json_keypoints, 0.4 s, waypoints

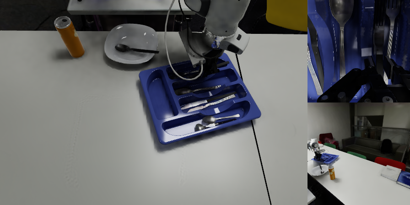R 511 275 29, 0 -1 -100, -97 -25 0, 22. Camera 946 89 627, -46 0 -89, 0 100 0
{"arm": {"points": [510.5, 275.5, 149.0, 530.8, 280.0, 29.0, 490.5, 269.5, 29.1]}}

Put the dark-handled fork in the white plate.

{"arm": {"points": [511.1, 275.6, 149.3, 520.8, 277.3, 29.3, 501.3, 272.3, 29.3]}}
